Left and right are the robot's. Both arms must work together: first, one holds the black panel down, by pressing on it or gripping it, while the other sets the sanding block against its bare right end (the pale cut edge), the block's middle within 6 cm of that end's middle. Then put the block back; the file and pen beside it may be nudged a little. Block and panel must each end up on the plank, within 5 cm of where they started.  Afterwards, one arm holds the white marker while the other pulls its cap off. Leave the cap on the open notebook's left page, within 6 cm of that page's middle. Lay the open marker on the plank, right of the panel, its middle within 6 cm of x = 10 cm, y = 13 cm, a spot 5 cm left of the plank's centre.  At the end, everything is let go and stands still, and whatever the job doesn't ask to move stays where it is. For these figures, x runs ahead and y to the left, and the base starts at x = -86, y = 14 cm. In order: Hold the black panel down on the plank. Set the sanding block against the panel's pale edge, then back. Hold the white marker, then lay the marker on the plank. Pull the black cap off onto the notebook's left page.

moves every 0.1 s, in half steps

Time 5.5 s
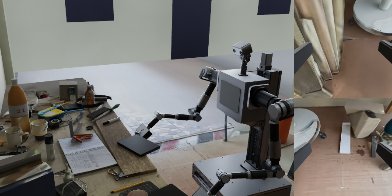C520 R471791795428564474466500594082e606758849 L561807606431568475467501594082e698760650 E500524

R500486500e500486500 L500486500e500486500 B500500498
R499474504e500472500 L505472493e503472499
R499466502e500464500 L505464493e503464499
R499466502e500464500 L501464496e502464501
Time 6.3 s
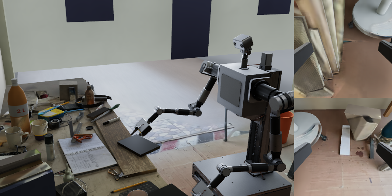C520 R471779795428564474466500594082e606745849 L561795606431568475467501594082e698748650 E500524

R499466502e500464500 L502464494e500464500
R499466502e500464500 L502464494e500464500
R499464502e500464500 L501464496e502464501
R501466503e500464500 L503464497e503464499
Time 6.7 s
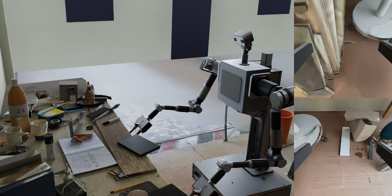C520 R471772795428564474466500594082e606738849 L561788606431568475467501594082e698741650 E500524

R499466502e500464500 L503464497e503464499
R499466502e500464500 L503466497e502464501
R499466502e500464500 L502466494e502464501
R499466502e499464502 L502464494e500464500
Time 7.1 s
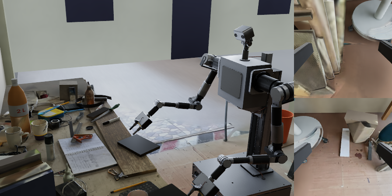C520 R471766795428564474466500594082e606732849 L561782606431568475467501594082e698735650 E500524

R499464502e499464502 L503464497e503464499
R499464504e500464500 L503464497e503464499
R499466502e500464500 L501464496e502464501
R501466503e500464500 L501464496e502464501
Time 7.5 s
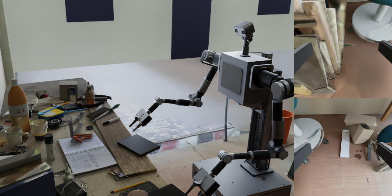C520 R471759795428564474466500594082e606725849 L561775606431568475467501594082e698728650 E500524

R501466503e500464500 L503464497e503464499
R499466502e500464500 L503464497e503464499
R499466502e500464500 L504466495e502464501
R499466502e500464500 L504466495e502464501
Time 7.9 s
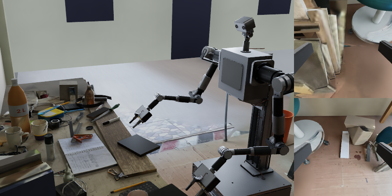C520 R471752795428564474466500594082e606718849 L561768606431568475467501594082e698721650 E500524

R499466502e500464500 L501464496e502464501
R499466502e499464502 L501464496e501464498
R500464500e500464500 L503464497e503464499
R500464500e500464500 L503464497e502464501
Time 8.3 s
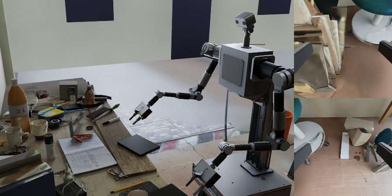C520 R471744795428564474466500594082e606711849 L561760606431568475467501594082e698713650 E500524

R500464500e500464500 L501464496e502464501
R499464502e500464500 L501464496e500464500
R499476502e500476500 L503476497e503476499
R502492501e500490500 L503492497e503490499
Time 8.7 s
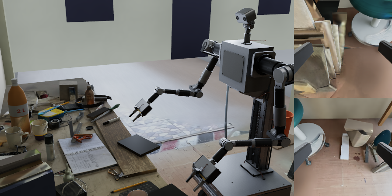C520 R471738795428564474466500594082e606705849 L561754606431568475467501594082e698708650 E500524

Re500496500 L504500495e502496501
Re500496500 L502498494e502496501
Re500496500 L501500496e500496500
Re500496500 L503500497e502496501
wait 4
R502490501503498499500 L502484513503498497500
R504482499504496495500 L501472526504496495500
R508466501507490492500 L501446549507494492500
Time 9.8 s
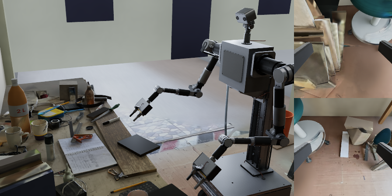C520 R473737795431568474464499593082e604705849 L562751609435572475464501593082e696708653 E500524

R512452502510486489500 L505428568513492488500
R516436504512484485500 L503414580515490488500
R518424502514482484500 L502410584513490488500
R516418504514480484500 L501408585515490488500
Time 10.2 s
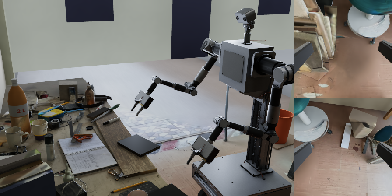C520 R477724796444578473452496588082e593701851 L564734626445581478457496590082e685708663 E500524

R518420504515478482500 L502408584515490488500e427490514
R517418506516480485500 L500408583515490488500e422486497
R516418502516480485500 L500408581513492488500
R516420502515480482500 L500406583513490488500
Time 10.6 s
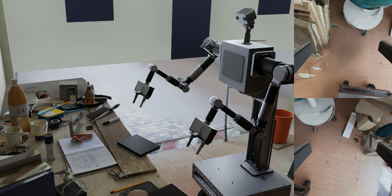C520 R483708796460588475438494578082e577692850 L566716643456588482449492586082e668704667 E500524

R516418502515480482500 L500408583513490488500e402468511
R518418502515480482500 L501408585515490488500e403462499
R518418502514480484500 L501406579513492488500
R518420502514480484500 L501406581513492488500
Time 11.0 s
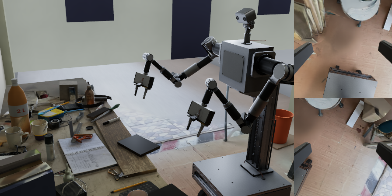C520 R488692797477595481426495567082e561680846 L568697660468594489442489581082e648696672 E500524

R519424500515480482500 L502408584513490488500e407438532
R515432501514482486500 L502410584516490486500e409438499
R513438500511484487500 L501410579513492488500
R511452500509488488500 L502420566510492491500
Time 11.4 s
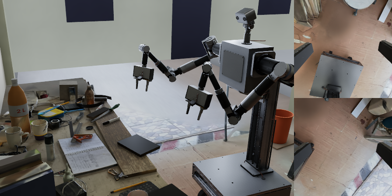C520 R491680798490599489418498557082e550669842 L570680677478598497434488574082e631683674 E500524

R509460499507490492500 L501434556508494490500e437446473
R506472500506492496500 L500456536505496493500e458460476
R504480501503496497500 L500470519503498497500
R502492501e498496487 L500486511
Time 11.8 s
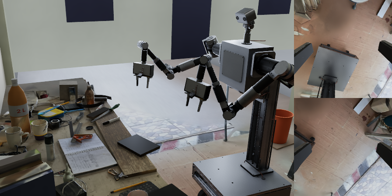C520 R493674798494600492415499553082e547664840 L570672684483599500432488572082e622676672 E500524

Re502502488 L499494504e496496492
hold
hold
hold
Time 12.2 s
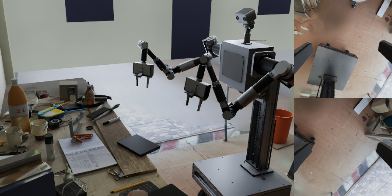C520 R492674798494599492415499553082e547664839 L570671685483599501432488572082e621675671 E500524

hold
B504502500
B509504500
B513506500
B517508500
B518509500
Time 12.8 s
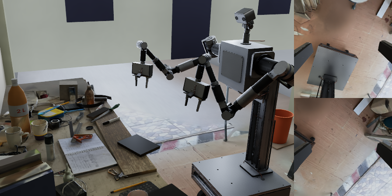C520 R491674797494599492415499553082e545664837 L568671683483599501432488572082e620675670 E500524

B518509500
B518509500
B518509500
B518509500
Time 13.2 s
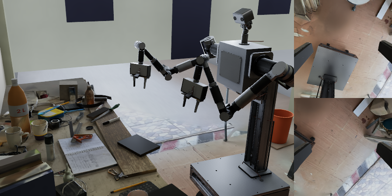C520 R487674793494599492415499553082e542664834 L565671680483599501432488572082e616675666 E500524

B518509500
B518508500
B518508500
B518508500
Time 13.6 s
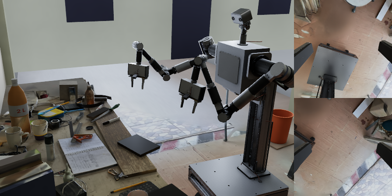C520 R483674789494599492415499553082e538664830 L561671676483599501432488572082e612675662 E500524

B518509500
B518509500
B518509500
B518509500
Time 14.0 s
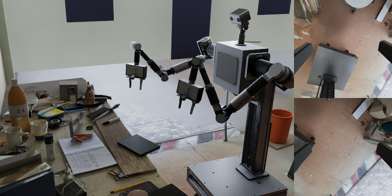C520 R480674786494599492415499553082e535664827 L558671673483599501432488572082e609675659 E500524

B518509500
B518509500
B518509500
B518509500
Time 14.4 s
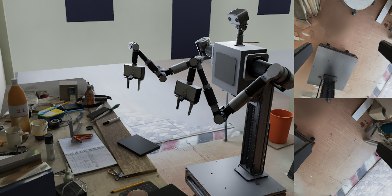C520 R477674783494599492415499553082e531664824 L554671669483599501432488572082e606675656 E500524

B518509500
B518509499
B518508500
B518508500
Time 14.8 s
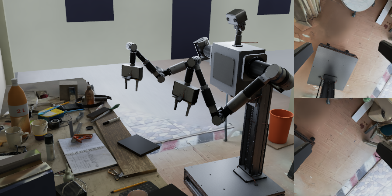C520 R473674779494599492415499553082e527664820 L550671666483599501432488572082e602675652 E500524

B518508500
B518509500
B518509500
B518509500
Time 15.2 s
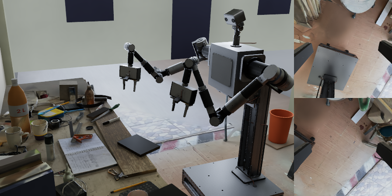C520 R470674776494599492415499553082e524664817 L547671663483599501432488572082e599675649 E500524

B518509500
B518509500
B518509500
B518509500
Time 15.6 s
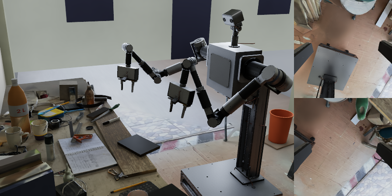C520 R466674772494599492415499553082e520664813 L543671659483599501432488572082e595675645 E500524

B518509500
B518509500
B518509500
B518509500
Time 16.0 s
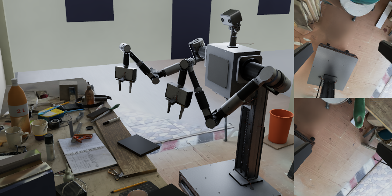C520 R463674769494599492415499553082e517664810 L540671656483599501432488572082e592675642 E500524

B518509500
B518509500
B518508500
B518508500
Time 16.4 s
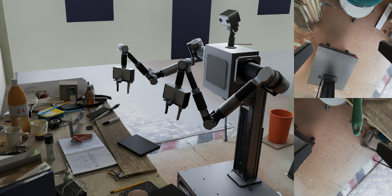C520 R459674765494599492415499553082e513664806 L536671652483599501432488572082e588675638 E500524

B518508500
B518509500
B519509500
B519509500
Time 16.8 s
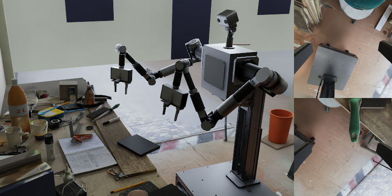C520 R455674762494599492415499553082e510664802 L533671648483599501432488572082e584675635 E500524

B519509500
B518509500
B518509500
B518509500
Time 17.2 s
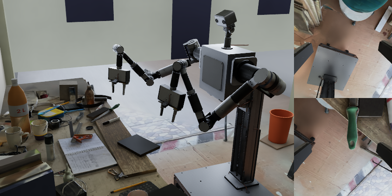C520 R451674758494599492415499553082e506664799 L529671645483599501432488572082e581675631 E500524

B518509500
B518509500
B518509500
B518509500
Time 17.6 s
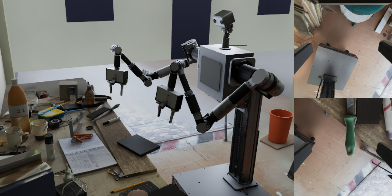C520 R448674755494599492415499553082e503664796 L526671642483599501432488572082e577675628 E500524

B518509500
B518508500
B518508500
B518508500
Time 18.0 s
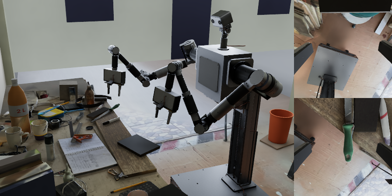C520 R445674752494599492415499553082e499664792 L522671638483599501432488572082e574675625 E500524

B518509500
B518509500
B518509500
B518509500
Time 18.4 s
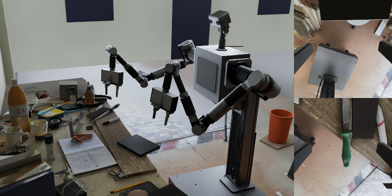C520 R441674748494599492415499553082e496664789 L519671635483599501432488572082e570675621 E500524

B518509500
B518509500
B518509500
B518509500
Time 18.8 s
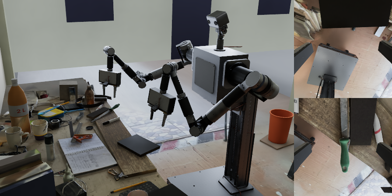C520 R437674744494599492415499553082e492664785 L515671631483599501432488572082e566675617 E500524

B518509500
B518509500
B518509500
B518508500
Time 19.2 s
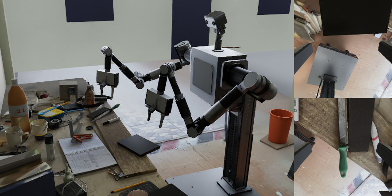C520 R434674741494599492415499553082e488664782 L511671627483599501432488572082e563675614 E500524

B518508500
B518508500
B518509500
B518509500
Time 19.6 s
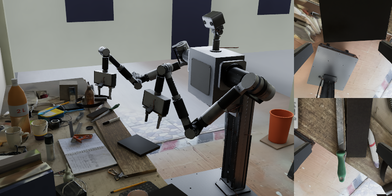C520 R430674737494599492415499553082e485664778 L508671624483599501432488572082e559675611 E500524

B518509500
B518509500
B518509500
B518509500
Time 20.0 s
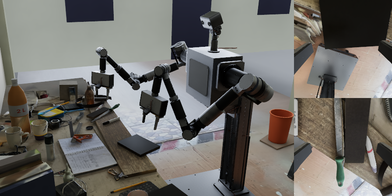C520 R427674734494599492415499553082e481664775 L504671621483599501432488572082e556675607 E500524

B518509500
B518509500
B518509500
B518509500
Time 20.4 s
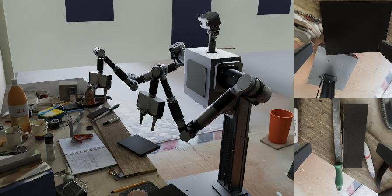C520 R424674731494599492415499553082e478664772 L501671618483599501432488572082e553675604 E500524

B518509500
B518509500
B518508500
B518508500
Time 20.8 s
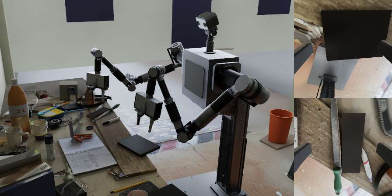C520 R420674727494599492415499553082e474664768 L497671614483599501432488572082e549675600 E500524

B518508500
B518509500
B518509500
B518509500
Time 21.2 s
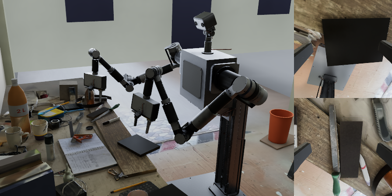C520 R416674724494599492415499553082e471664764 L494671610483599501432488572082e545675597 E500524

B518509500
B518509500
B514507500
B509505500
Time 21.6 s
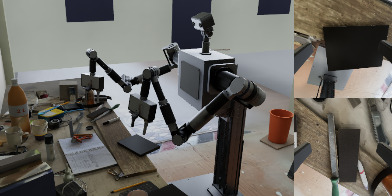C520 R413674720494599492415499553082e467664761 L490671607483599501432488572082e542675594 E500524

B505503500
hold
hold
hold
hold
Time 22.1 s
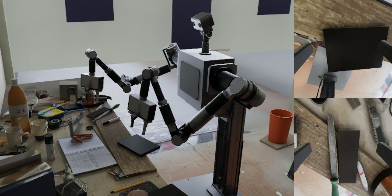C520 R412674720494599492415499553082e467664761 L490671607483599501432488572082e542676592 E500524

R499510502500500500490 L499514502499500502460
R497522503501498498490 L497528503499500502460
R495542507503498497500 L499550504498500499460e521526459
R493554508505500498500 L498566506499500497460e526532446
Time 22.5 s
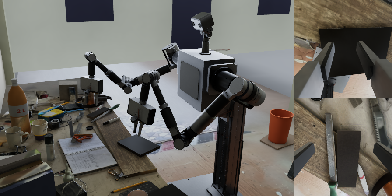C520 R412680720495600493414500552074e469666762 L489678608482598500432487572019e545679588 E500524

R494562511505500498500 L499572502498500499472
R494562511505498498500 L499572504500500500490
R494556511 L499568504
R495550509503498497500e517520495 L499562504e524518456
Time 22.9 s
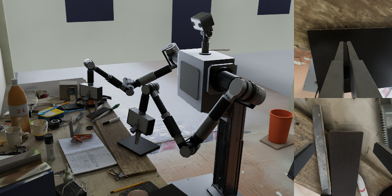C520 R410693723497600496414499551074e472671764 L488693609482598501432487572000e552686582 E500524

R498534506e512514490 L501544504e513508453
R500522500 L501528498
R499510502 L500512500
hold
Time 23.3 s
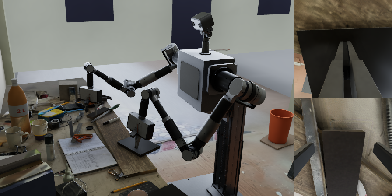C520 R410697723498600497414500551074e473673763 L488698609482598500432487572000e553687577 E500524

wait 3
L500502500
L500506500
L501508498
L501508498
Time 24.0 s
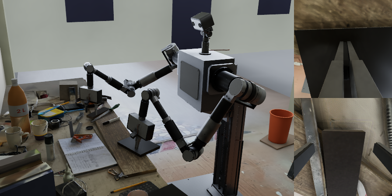C520 R410697723498600497414500551074e473673763 L488699609482598501432487572000e554688577 E500524

L500508500
L500508500
L500504500
hold
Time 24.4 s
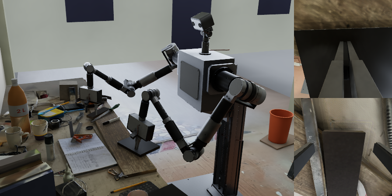C520 R410697723498600497414500550074e473673763 L488699609482598501432487572000e555688576 E500524

L500498500
hold
L500498500
hold
hold
hold
L500502500
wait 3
L500502500
R498504499503500499500
R497508501 L501500498
R497508501 L501498498
R499504502
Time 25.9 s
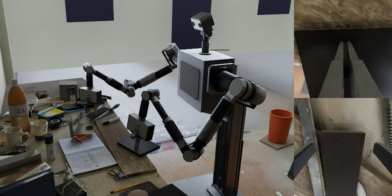C520 R409698723498600498414500551074e473673763 L488699609482598501432487572000e555688576 E500524

R499506502 L502500501
R500508500 L502498501
R500508500 L500500500
R500508500
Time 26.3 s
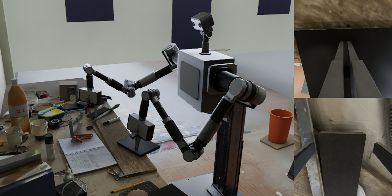C520 R409699723498600498414500550074e474673763 L488699609482598501432487572000e555688576 E500524

R500508500 L499500502
R500508500 L499502502
R500510500e506506489
R502510501e507506488
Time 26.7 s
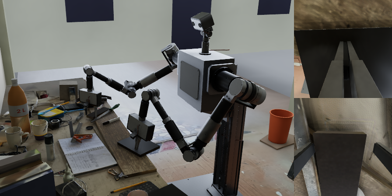C520 R409702724498600498414499551074e475674762 L488699609482598500432487572000e555688576 E500524

R503508497 L500498500
R501504498 L500498500
L500498500
hold
hold
